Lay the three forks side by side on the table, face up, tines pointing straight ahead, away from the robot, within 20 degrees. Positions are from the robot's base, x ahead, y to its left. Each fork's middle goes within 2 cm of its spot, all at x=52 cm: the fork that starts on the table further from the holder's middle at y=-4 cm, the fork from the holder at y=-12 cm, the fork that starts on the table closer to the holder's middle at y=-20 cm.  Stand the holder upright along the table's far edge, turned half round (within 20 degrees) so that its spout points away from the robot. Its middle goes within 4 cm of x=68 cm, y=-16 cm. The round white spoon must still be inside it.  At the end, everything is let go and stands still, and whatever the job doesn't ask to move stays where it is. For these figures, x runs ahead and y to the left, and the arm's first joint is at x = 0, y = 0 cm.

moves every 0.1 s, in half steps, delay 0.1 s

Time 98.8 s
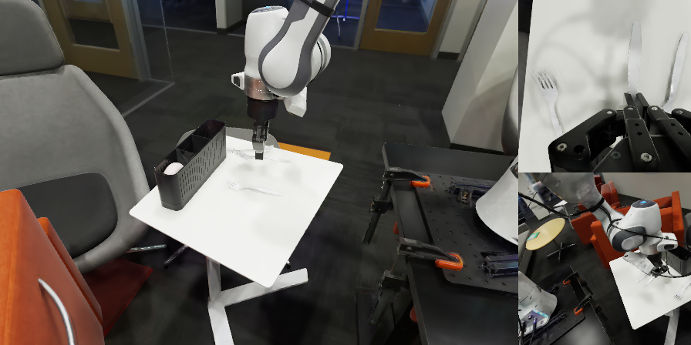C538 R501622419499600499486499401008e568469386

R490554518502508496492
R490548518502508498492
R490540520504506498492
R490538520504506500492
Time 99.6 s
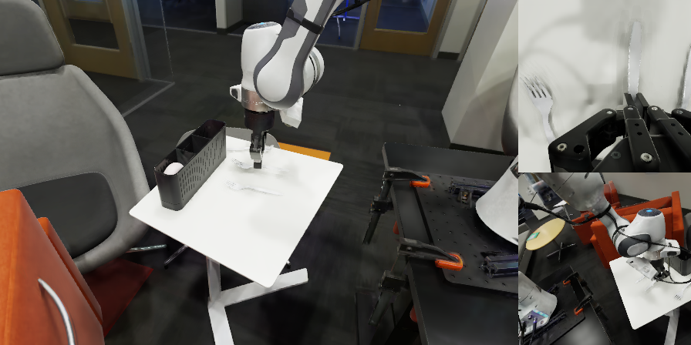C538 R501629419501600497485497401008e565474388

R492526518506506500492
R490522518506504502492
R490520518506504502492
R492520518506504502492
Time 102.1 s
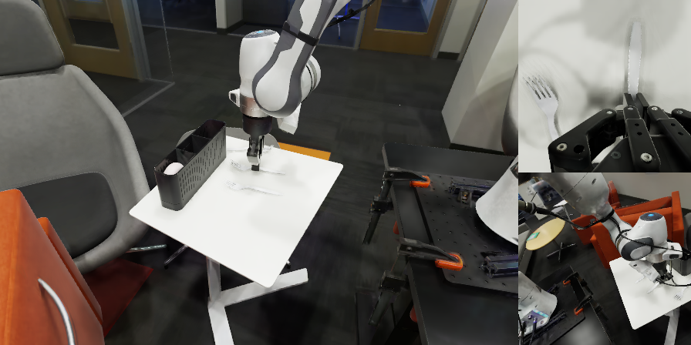C538 R499632422500600500483500402008e562477388

R502498494
R502498496
hold
hold
hold
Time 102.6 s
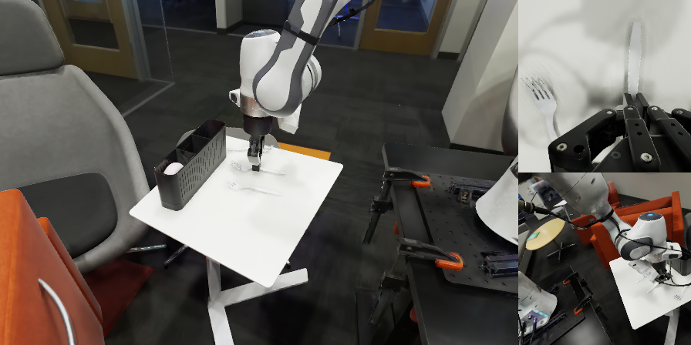C538 R500632422500600500483500402008e562477388

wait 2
R500500500500500500528
R500500500500500500528
R502486500500500500526
R502470498500500500517
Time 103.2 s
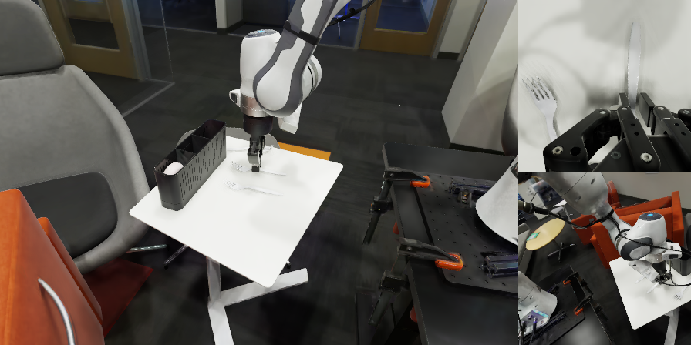C538 R500632422500600500483500402028e563476388

R508446512500504500532
R512428526500510500524
R515436554498520500522
R517452574498528500512
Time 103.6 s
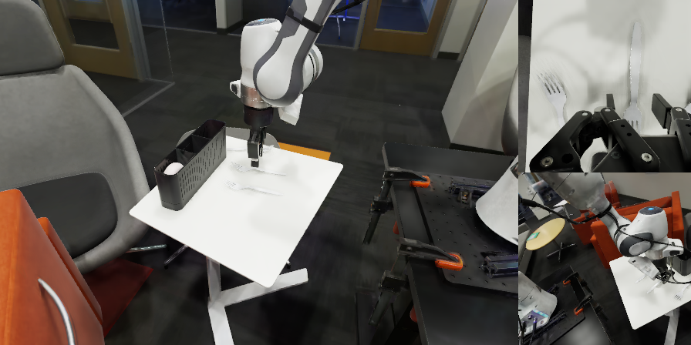C538 R500624425500600501480501402057e566472388

R511474562498526500500
R502494538498562502500
R490504514498598502500
R486508502498626500500
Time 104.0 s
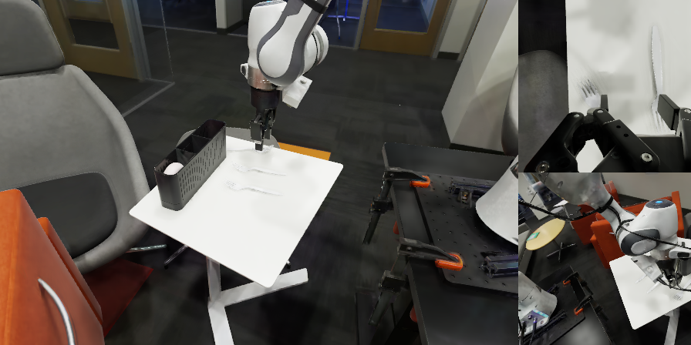C538 R504619433500600500447500415059e568469388

R482508500500638500500
R484506500500644500500
R484506504502646500500
R488508506502648498500
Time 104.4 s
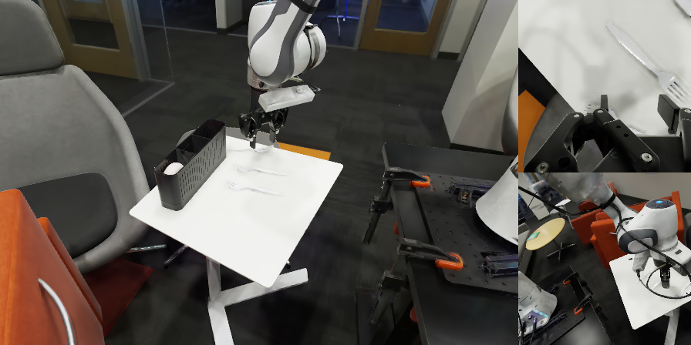C538 R503619432500600499404500473059e565469382

R490510508502648498500
R490512510502648498500
R488514510502648500500
R486514512502648500500
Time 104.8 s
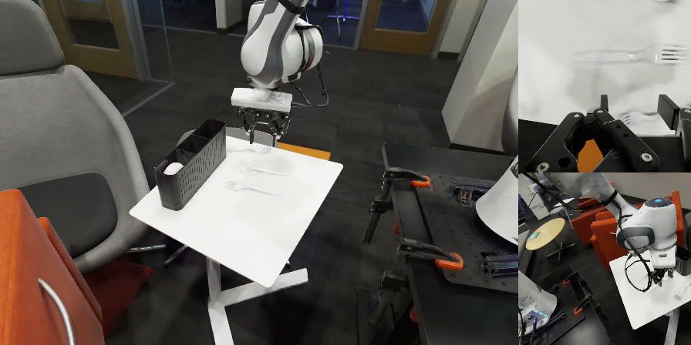C538 R504619432500600499408501539059e561469376

R486512514502648500500
R484512516504648498500
R482512516504648498500
R469518544504614500500
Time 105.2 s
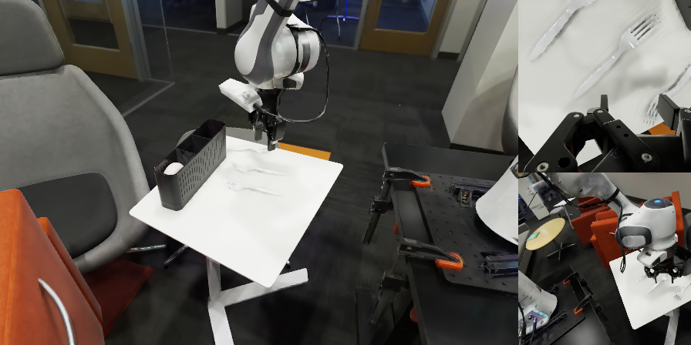C538 R505619431501600498468502595059e557472371

R461524574504580500500
R457528593504552500500
R449538589504534502500
R443546571504522502500
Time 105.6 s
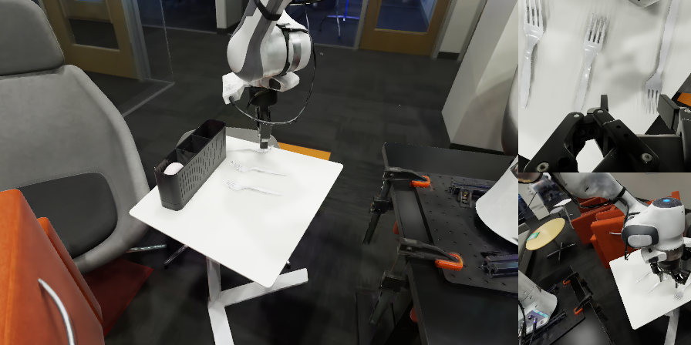C538 R503620439501600499494501600059e554476371

R441550553502514502500
R441548539502510502500
R446542531502508502500
R454538525502506504500
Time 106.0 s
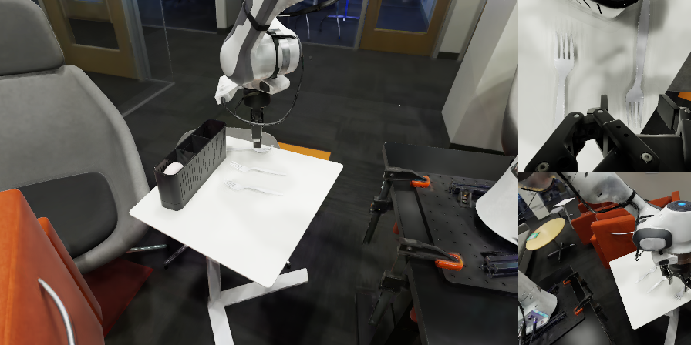C538 R498626445502600499500501600059e551483374

R462534520
R468534516
R470532514
R470532512
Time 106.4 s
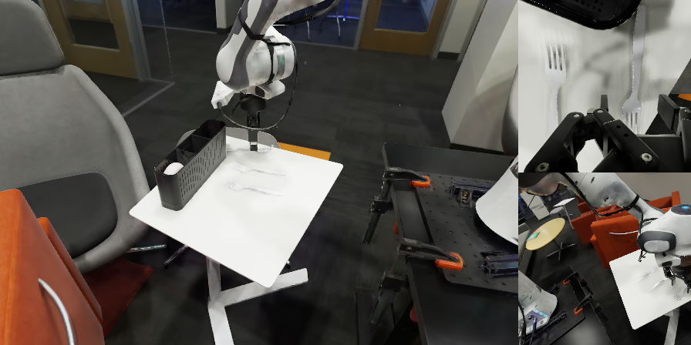C538 R497629445503600500501500600059e549487374

R470532512
R472528512
R472522514502502506500
R472516514502502506500
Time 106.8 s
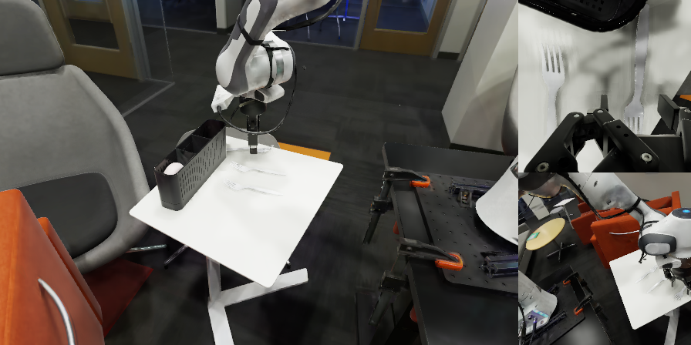C538 R497631445503600499501501600059e549489375

R470514514502502506500
R470512514502502506500
R476512512
R484512508
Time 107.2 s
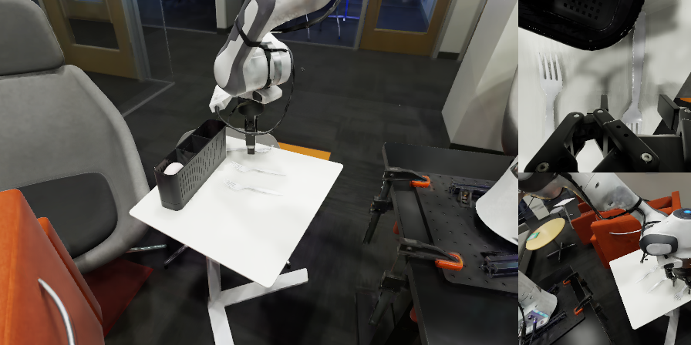C538 R495632446501600499502501600059e548490375

R492508506
R498502504
hold
R502496502
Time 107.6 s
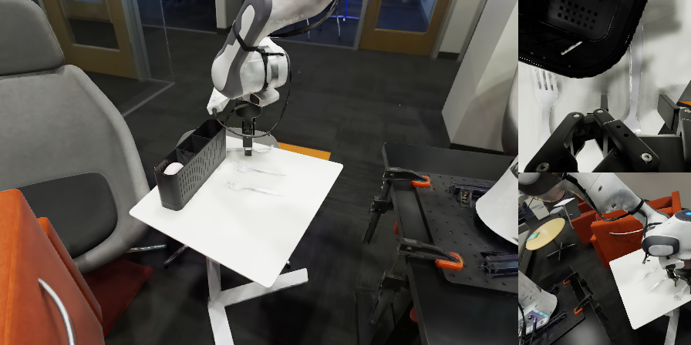C538 R493633447501600500503500600059e548492375

R502496500
R502496498
R502496498
R502496498
R502496498
R502496498
R504496496
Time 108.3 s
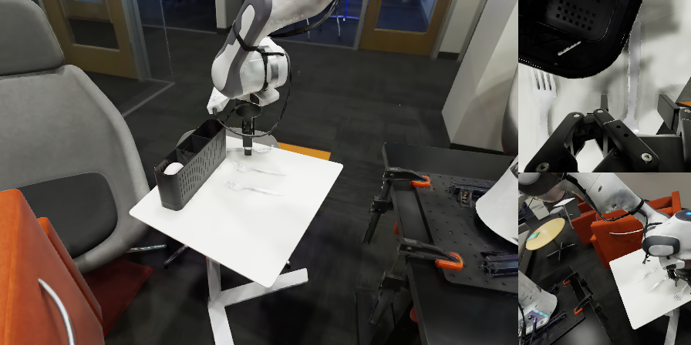C538 R493633447500600500502500600059e548492376

R504496496
R504496496
R504496496
R504496496
R504496496
R504498496
R502498498
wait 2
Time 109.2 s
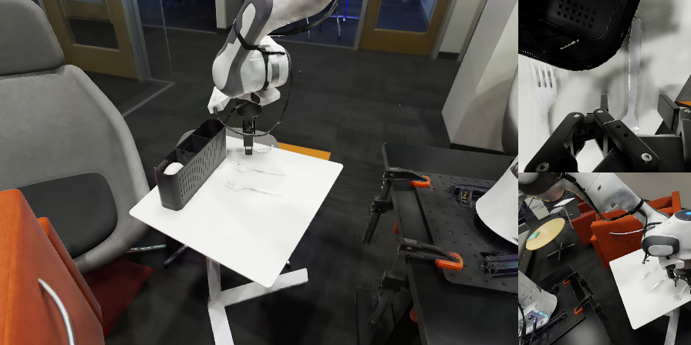C538 R494633447500600500502500600059e548492375

hold
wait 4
R500500500500500500460
R500500500500500500460
R500500500500500500460
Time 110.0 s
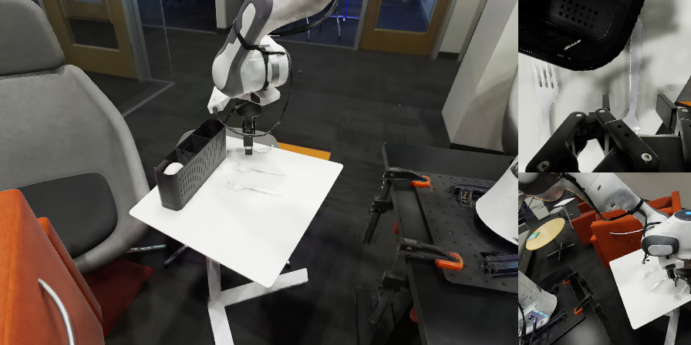C538 R494633447500600500502500600046e548491375

R500500500500500500460
R500500500500500500464
R500500500500500500474
R500500500500500500484
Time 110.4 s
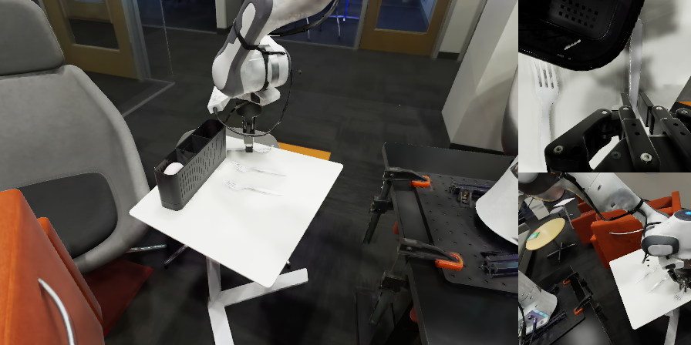C538 R494633447500600500502500600008e548491375

R500500500500500500492
R500500500500500500492
R500500500500500500492
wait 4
R500474500
R500448500
R500432500
R504424498
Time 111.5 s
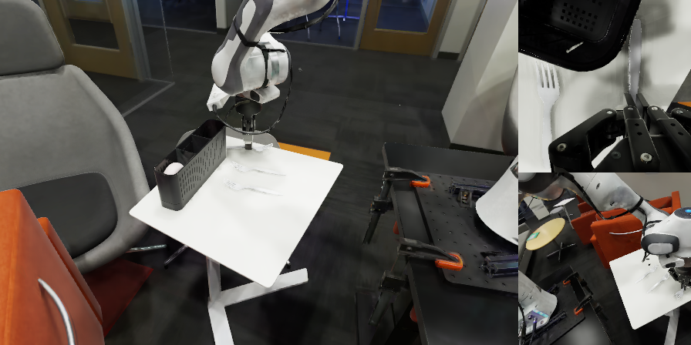C538 R492628447499600501502499600008e549489375

R510444496
R516466494498498494492
R518486494498498492492
R520496496498498492492
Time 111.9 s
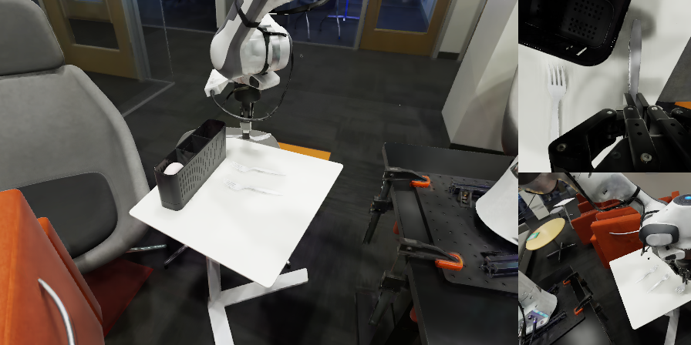C538 R491622447497600501503499600008e550484373

R516498498498498492492
R514496500498498492492
R510496500
R504496502
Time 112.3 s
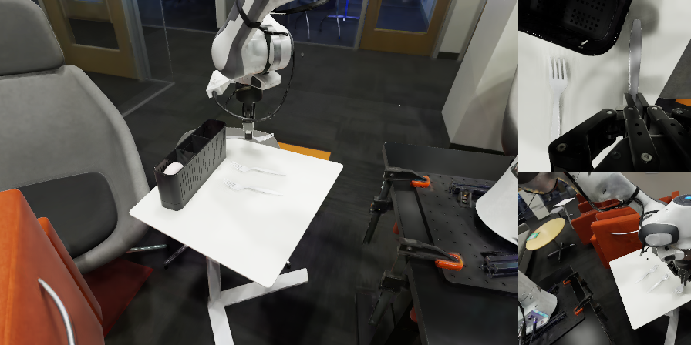C538 R494622447500600500501500600008e550484373

hold
hold
R496500500
R496500502
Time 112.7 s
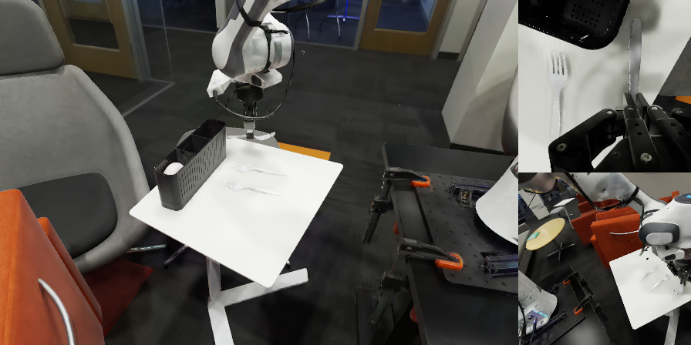C538 R494621447501600500501500600008e550484373

R496500502
R496500502
R496500502
hold
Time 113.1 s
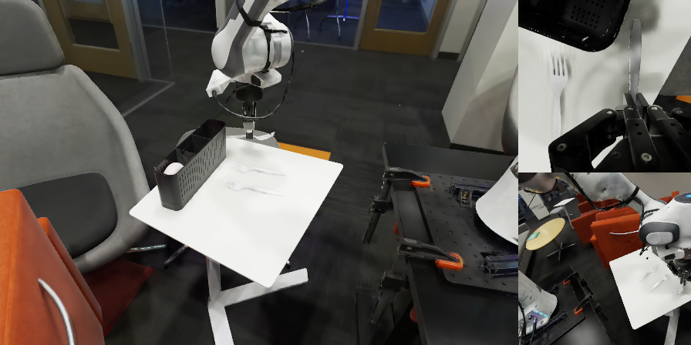C538 R494621447501600500502500600008e551484373

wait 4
R530502496
R560502491
R560502489
R574498477502496502492
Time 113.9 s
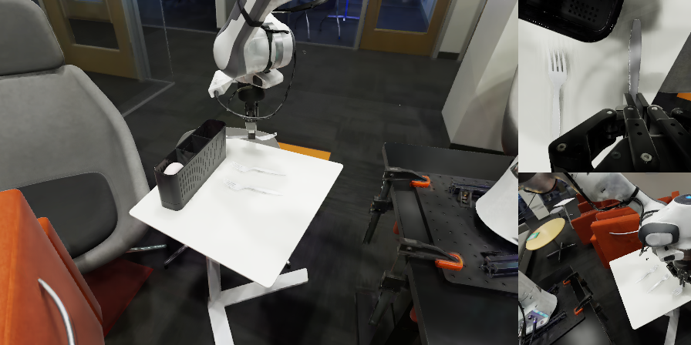C538 R498622447502600499503501600008e551482373

R578492465502492504492
R587490455502488506492
R561488429500480506492
R529488406500472508492
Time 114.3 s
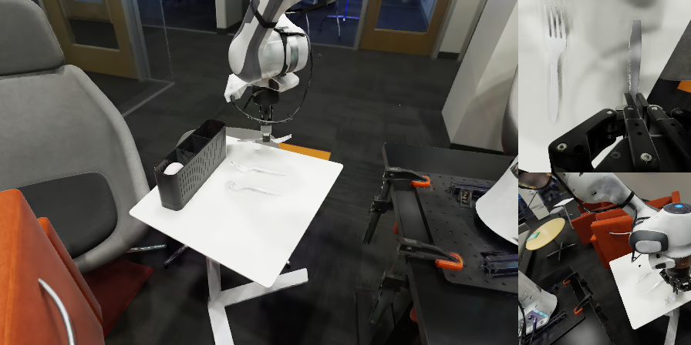C538 R509623444504600500500500600008e553478371

R503486390500466508492
R497486410500472508492
R497488412502470506492
R497488414502468506492
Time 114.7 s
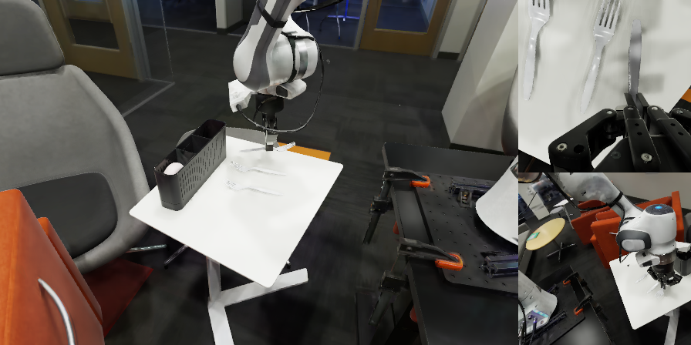C538 R507622429502600499485501599008e555473367

R497490408502464504492
R501490428502472504492
R507488456502440504492
R512488480502404504492
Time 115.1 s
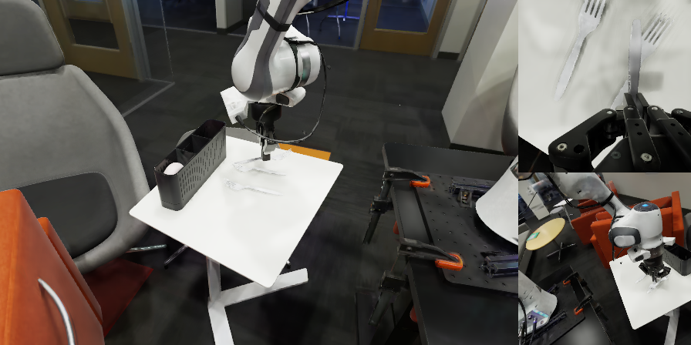C538 R505622419503600500464501593008e556470365

R514490496500376506492
R514490500498364506492
R512490498498360506492
R510488496498358506492
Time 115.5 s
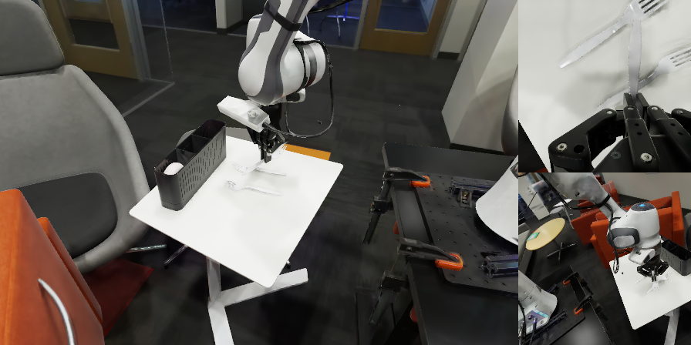C538 R506622420503600500419502558008e559469369

R508490492498356506492
R506490488498354506492
R506490488498354506492
R504490488498354506492
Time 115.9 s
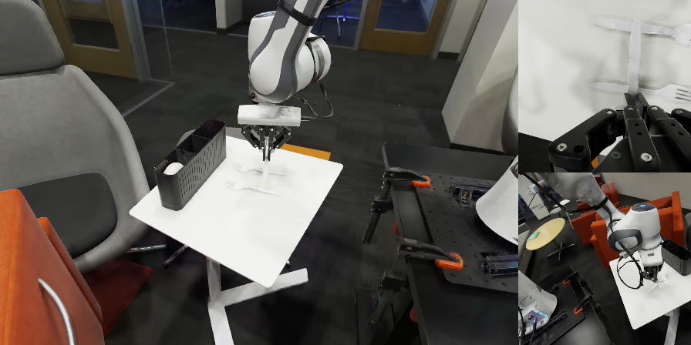C538 R506622420503600500402503480008e563467377

R504492488498354506492
R504492488498354506492
R497492458498386506492
R491492428498416506492
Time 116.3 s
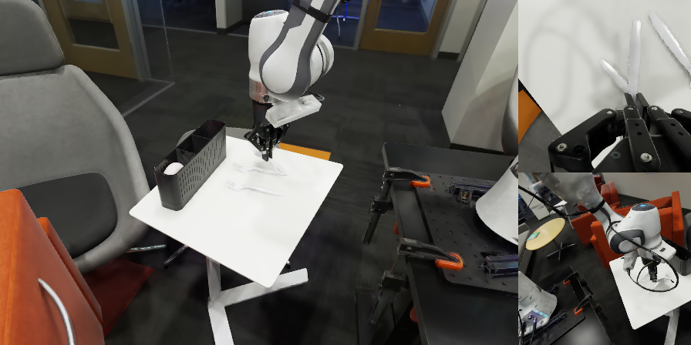C538 R507622420503600500431502428008e566467381

R485490408498442506492
R481490394498452506492
R483488392498456506492
R487488398500460506492
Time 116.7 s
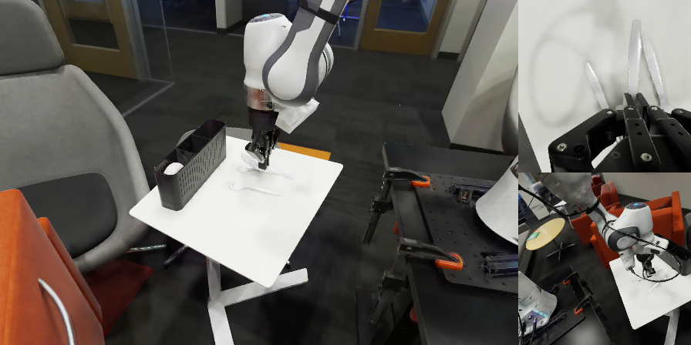C538 R503622407503600499451501413008e566466380

R487488398500460506492
R489490398500460504492
R489490400500462504492
R477502410500464504492
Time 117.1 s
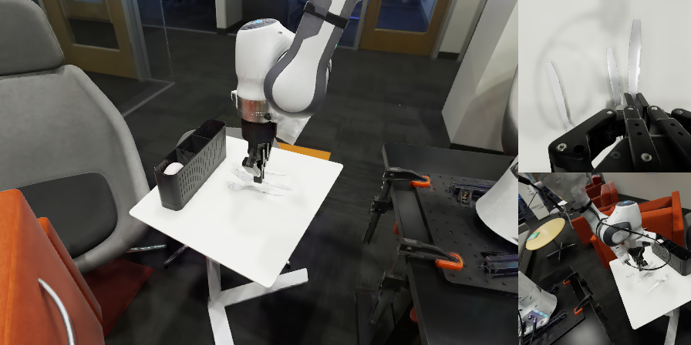C538 R500622392504600500468501405008e565465375

R471514424500468504492
R467522438498472506492
R471524456498478504492
R468532476498484506492
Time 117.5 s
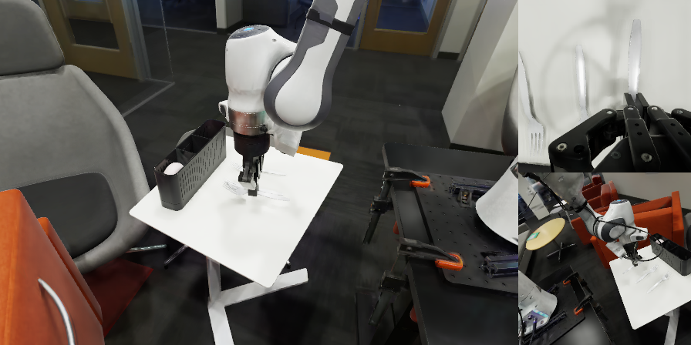C538 R498623383504600500477501403008e563466372

R468536488498488506492
R468538494498490506492
R468536494498492506492
R470532494498492506492
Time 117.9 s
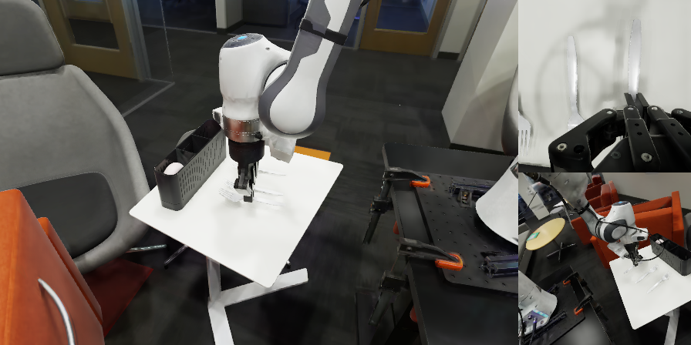C538 R495626383504600500479501402008e560469372

R474526492498492506492
R480524492498492506492
R484526490498492506492
R486528490500492506492
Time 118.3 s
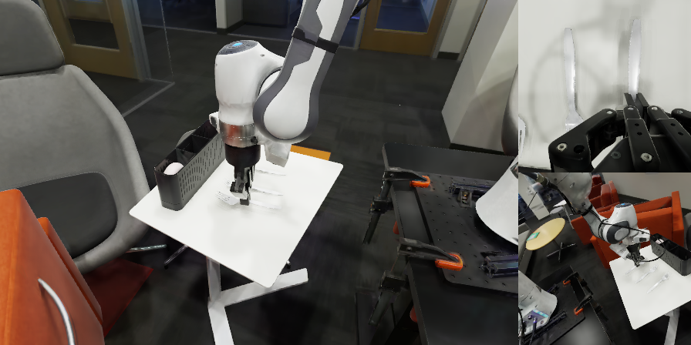C538 R494629383504600500479501402008e558471373

R486526490500492506492
R486520490500492506492
R486516492500494506492
R488512494500494506492
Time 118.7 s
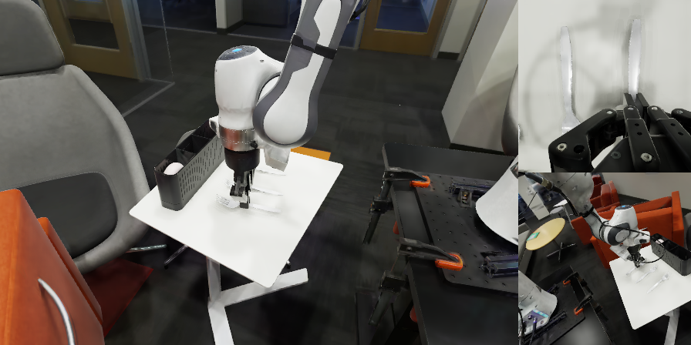C538 R493630383504600499480500402008e557473373

R488510494500494506492
R488510494500494506492
R492508494500494504492
R496506496
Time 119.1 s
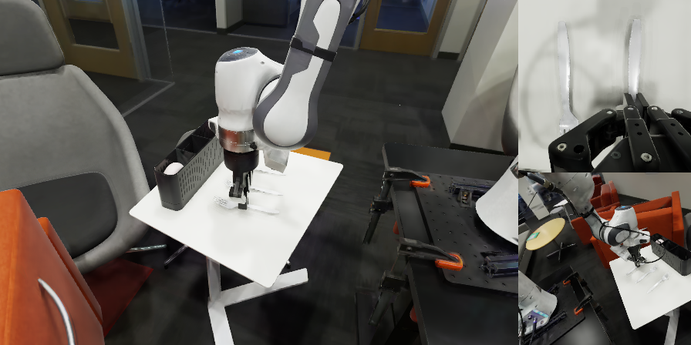C538 R492631383502600500481500402008e557473373

R498504498
hold
hold
hold
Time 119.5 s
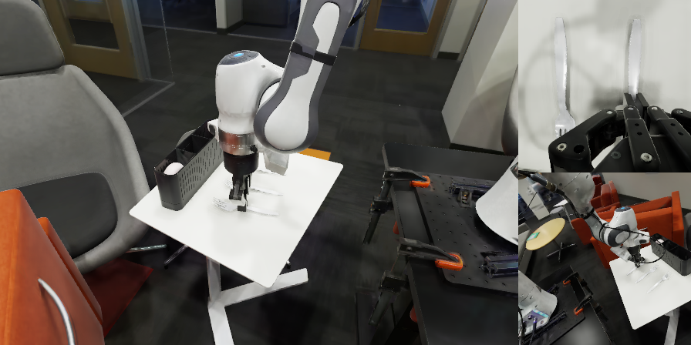C538 R492632382501600500483500402008e556474373

R500498500500500500528
R500498498500500500528
R502472498500500500527
R504448498500500500517
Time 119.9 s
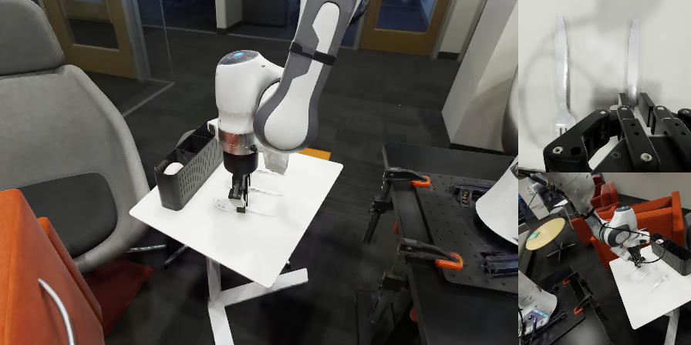C538 R491631383501600500483500401032e557472373

R504402506500502500540
R508362510498502498540
R510338526498502496540
R511328540496502496540
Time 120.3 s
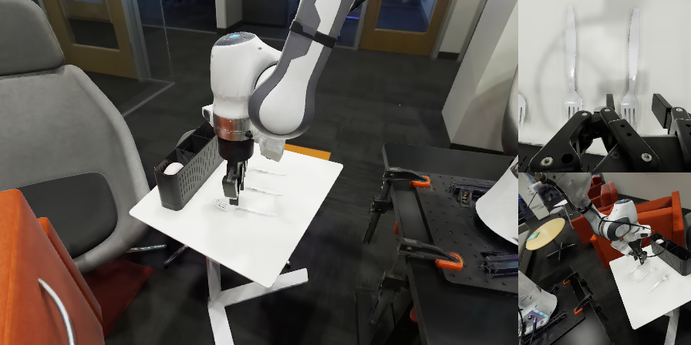C538 R487616387500600501483501402062e564465372

R511334556496502498531
R509346562496500498521
R509376552496500498512
R505402540
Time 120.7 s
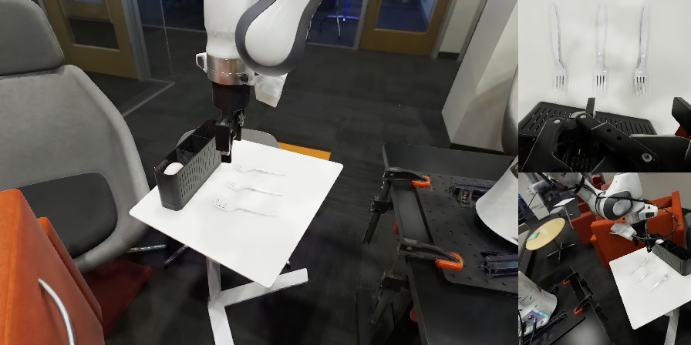C538 R486596397498600502482502402088e572457372

R508440516496500496500
R510468498494500496500
R512486488494500496500
R512492486494502496500
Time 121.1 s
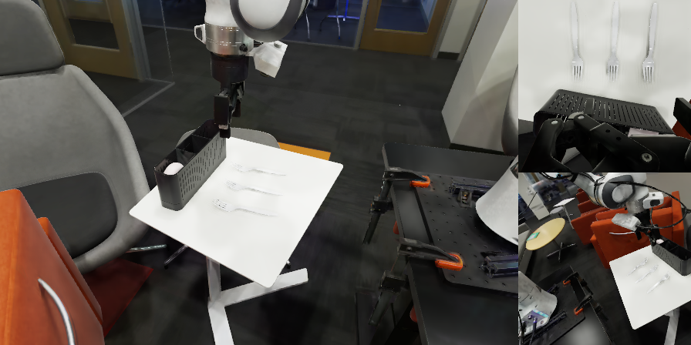C538 R485590400498600502483502402088e576454371

R512492488494502496500
R512492490494502496500
R510492492
R508490496
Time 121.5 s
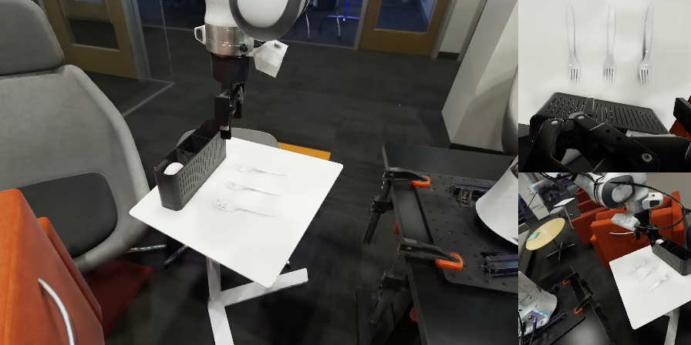C538 R486590399500600500482500402088e577453371

R504492498
R502494498
hold
hold
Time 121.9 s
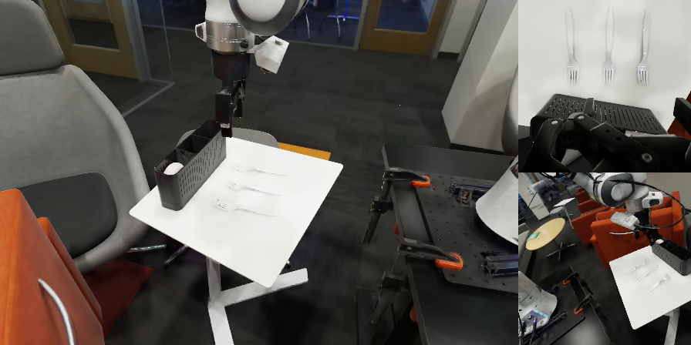C538 R486588398500600499482499402088e578453371

hold
hold
hold
hold
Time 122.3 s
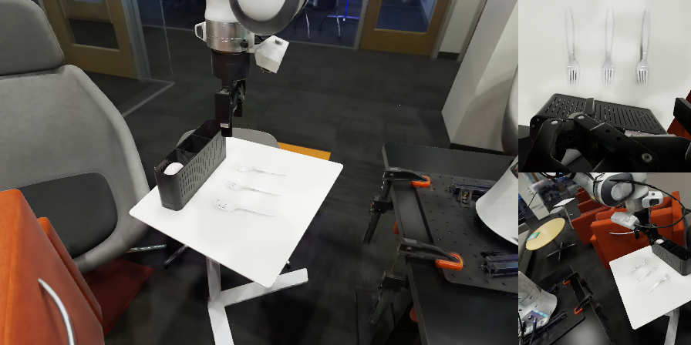C538 R486588398500600499482499402088e578453371

hold
hold
hold
hold
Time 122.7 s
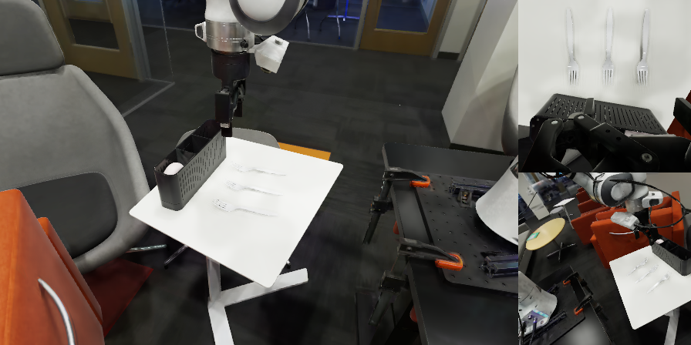C538 R486588398500600499482499402088e578453371

hold
hold
hold
hold
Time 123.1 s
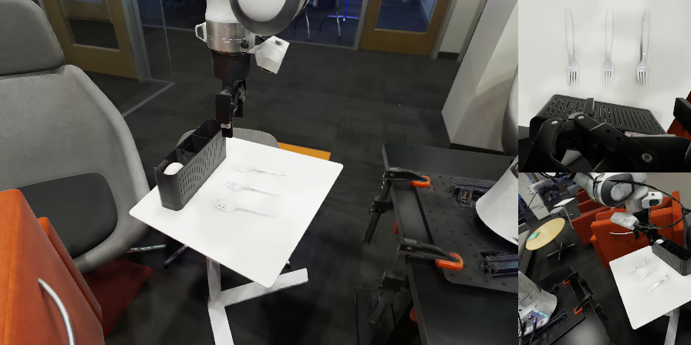C538 R486589398500600499482499402088e578453371

done
